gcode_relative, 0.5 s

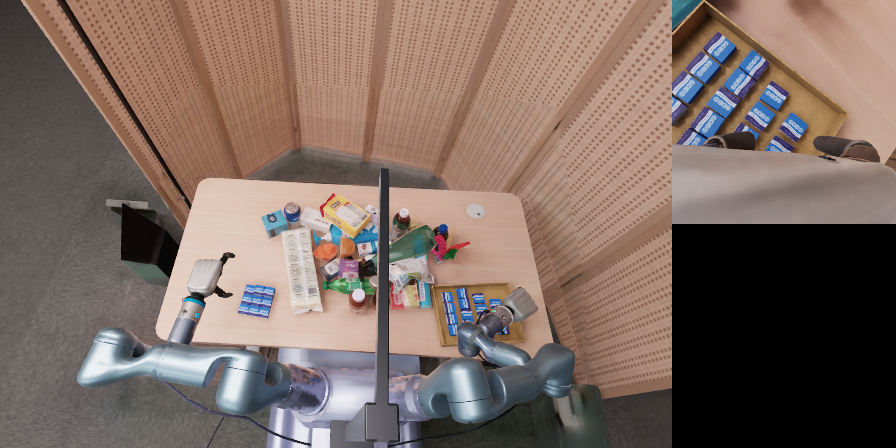R 338 -494 149, 45 17 -88, 66 -72 20, 50, tips -29 89 117, -46 134 134, -46 75 91, -54 66 71, -70 68 55. L 311 380 268, 35 -47 -81, 93 4 37, 100, tips -2 67 138, 8 157 138, 18 75 88, 38 80 89, 57 85 83. Camera -96 35 1308, 51 3 -86, 7 -100 1

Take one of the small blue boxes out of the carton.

T1 G91 G1 X-4.0 Y-29.1 Z-61.3 A5.5 B7.0 C-27.5 S47.0
